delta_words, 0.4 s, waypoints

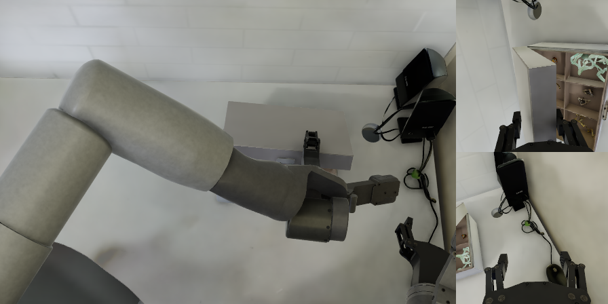R 328 906 165, 32 59 75, 92 0 -39, 72. L 140 941 314, 10 79 61, -9 61 -79, 46. Camera 1119, 0 95 32, 100 0 0

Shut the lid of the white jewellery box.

R open 1 L left 4 down 42 near 33 tipaway 7
